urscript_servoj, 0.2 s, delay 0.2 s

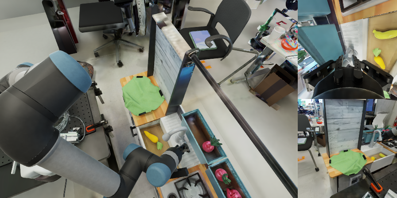R joints -229 -32 89 -158 -48 49, 691 -342 100, 61 33 -72, -79 18 -58, 32. Camera 473 -467 891, 17 48 -86, 94 -33 0
servoj([-4.0010, -0.5578, 1.5462, -2.7622, -0.8309, 0.8636])
rq_move(160)

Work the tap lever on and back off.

servoj([-4.0170, -0.5663, 1.5807, -2.7811, -0.8257, 0.8450])
rq_move(159)
